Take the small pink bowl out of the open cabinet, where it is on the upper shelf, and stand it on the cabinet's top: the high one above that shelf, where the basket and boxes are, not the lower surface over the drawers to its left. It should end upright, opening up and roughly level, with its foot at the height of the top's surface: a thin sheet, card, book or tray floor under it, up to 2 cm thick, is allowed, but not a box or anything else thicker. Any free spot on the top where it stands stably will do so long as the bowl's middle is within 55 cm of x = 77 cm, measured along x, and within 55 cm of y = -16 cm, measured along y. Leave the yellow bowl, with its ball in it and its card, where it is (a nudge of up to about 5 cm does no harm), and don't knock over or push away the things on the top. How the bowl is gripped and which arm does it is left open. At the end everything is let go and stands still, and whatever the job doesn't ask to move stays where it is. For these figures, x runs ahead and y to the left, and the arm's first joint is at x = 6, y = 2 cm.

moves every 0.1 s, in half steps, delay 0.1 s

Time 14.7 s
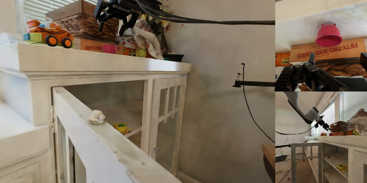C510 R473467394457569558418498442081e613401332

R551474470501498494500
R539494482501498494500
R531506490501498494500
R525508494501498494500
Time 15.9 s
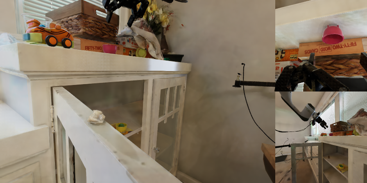C510 R480464390459570558419501442081e619398325

R496502500
R496502500
R496502500
R496502500
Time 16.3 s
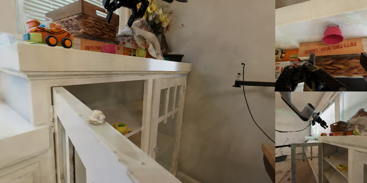C510 R480464390459570558419501442081e619398325

R496502500
R496502500
R496502500
R496502500
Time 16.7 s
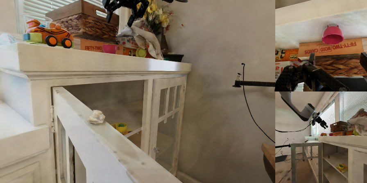C510 R480464390459570558419501442081e619398325

R497502501
R497502501
R497500501
hold
